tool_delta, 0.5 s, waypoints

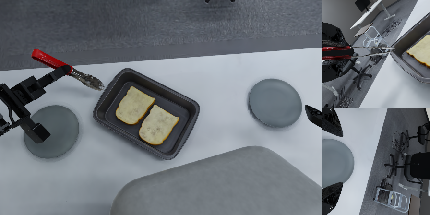R 464 649 246, -36 59 72, 90 1 44, 92. L -301 648 341, 42 52 74, -77 64 -1, 24. Camera 870, 0 95 32, 100 0 0

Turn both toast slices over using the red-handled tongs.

L541422537514508559513
